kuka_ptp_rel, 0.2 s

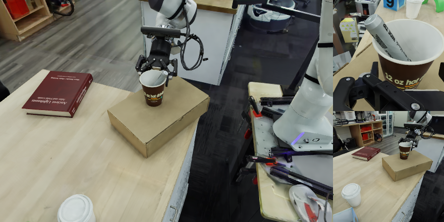R joints -11 20 -9 -115 62 95 42, 553 43 151, 2 89 -45, 100 -3 -1, 88. Camera 404 617 640, 12 -68 -73, -98 -17 0

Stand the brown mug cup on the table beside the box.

PTP_REL {A1 0.17, A2 -0.20, A3 0.26, A4 -0.58, A5 0.67, A6 0.55, A7 -0.35}
